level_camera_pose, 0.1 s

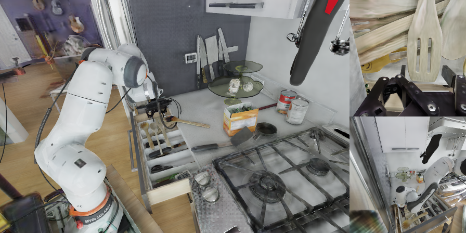R -181 682 978, 7 100 5, -96 8 -27, 68. Camera 590, -6 57 82, 99 10 0
R455671495507600505404508473068

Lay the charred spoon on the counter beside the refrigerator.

R455671495508599506405510472067
